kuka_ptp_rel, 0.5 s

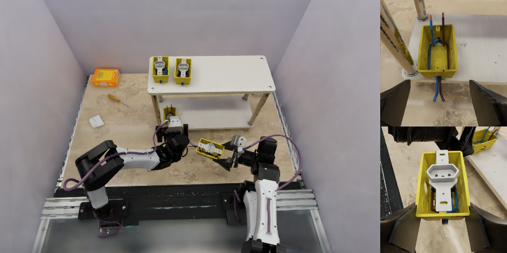R joints -16 28 26 -42 -75 -47, 161 -186 190, 44 88 -19, 90 -43 8, 60. L joints -62 105 52 25 -62 -24, 323 2 121, 97 4 -23, 4 -100 -1, 86. Camera -166 -26 983, 50 -6 -87, -7 -100 3

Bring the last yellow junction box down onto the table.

R: PTP_REL {A1 -8.97, A2 4.66, A3 17.55, A4 -12.98, A5 -0.02, A6 -0.03}
R: GRIP(19.8)
L: PTP_REL {A1 0.09, A2 -0.08, A3 -0.45, A4 0.70, A5 0.19, A6 0.45}
L: GRIP(86.0)
